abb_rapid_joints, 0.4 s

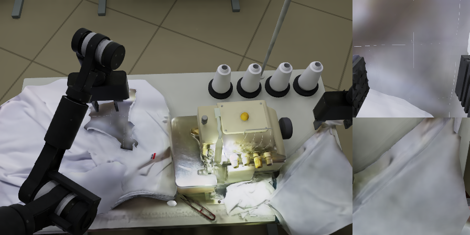R joints -68 74 101 -108 14 131 -7, 482 -440 165, 1 0 -100, 0 -100 0, 80. L joints -122 -111 116 -83 3 120 -32, 562 193 166, 0 -1 -100, 1 -100 1, 51. Camera 57 13 1032, 47 -2 -88, -4 -100 0
T_ROB_R: MoveAbsJ [-68.4,73.6,100.9,-108.4,14.5,131.3,-6.6], vmax, fine, tool0;
T_ROB_R: g_MoveTo 80.0;
T_ROB_L: MoveAbsJ [-121.8,-111.1,116.0,-82.6,2.9,119.6,-31.8], vmax, fine, tool0;
T_ROB_L: g_MoveTo 51.4;

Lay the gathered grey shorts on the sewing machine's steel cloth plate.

T_ROB_R: MoveAbsJ [-68.3,73.8,100.7,-108.3,14.3,131.2,-6.5], vmax, fine, tool0;
T_ROB_L: MoveAbsJ [-121.3,-111.0,116.0,-81.9,3.0,118.5,-31.9], vmax, fine, tool0;
T_ROB_L: g_MoveTo 50.5;
